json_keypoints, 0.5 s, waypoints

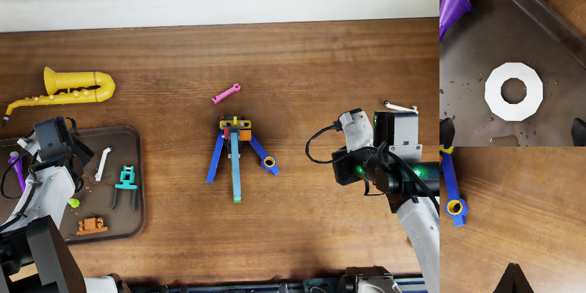R 272 -227 173, 47 13 -87, 27 -96 0, 0. L 315 400 65, 33 42 -84, 78 -62 0, 83. Camera 27 35 890, 36 -1 -93, -4 -100 0
{"right": {"points": [215.3, -242.8, 277.7, 269.6, -217.1, 173.4, 275.0, -236.3, 173.3]}, "left": {"points": [275.1, 348.7, 166.2, 355.3, 367.7, 64.9, 274.3, 431.7, 65.3]}}

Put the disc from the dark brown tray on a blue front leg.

{"right": {"points": [215.4, -242.8, 277.6, 269.5, -217.1, 173.2, 274.9, -236.3, 173.1]}, "left": {"points": [284.2, 364.0, 132.8, 365.8, 382.1, 32.4, 285.1, 447.1, 31.9]}}
